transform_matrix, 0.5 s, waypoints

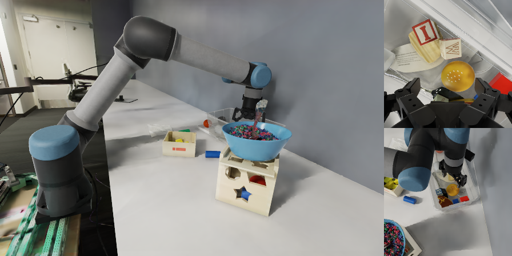R 740 20 78, -4 1 -100, 71 -71 -4, 85. Camera 124 -618 355, 43 85 -32, 90 -44 5
matrix: 0.706 0.707 -0.041 0.740 0.708 -0.706 0.011 0.020 -0.021 -0.037 -0.999 0.078; gripper: 0.085

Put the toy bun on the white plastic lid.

matrix: 0.592 0.805 0.018 0.748 0.805 -0.593 0.020 -0.004 0.027 0.002 -1.000 0.083
